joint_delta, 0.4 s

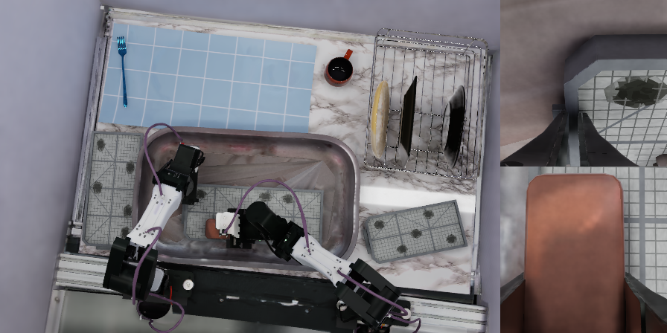R joints 59 106 55 12 -30 -22, 167 122 50, -9 84 -54, 100 9 -2, 52. L joints -13 93 54 -46 0 -15, 240 250 28, 8 0 -100, 7 -100 1, 7. Camera 148 55 1505, 14 2 -99, 13 -99 0

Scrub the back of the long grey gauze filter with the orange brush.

R416402385441452424459 L503509482524504502493
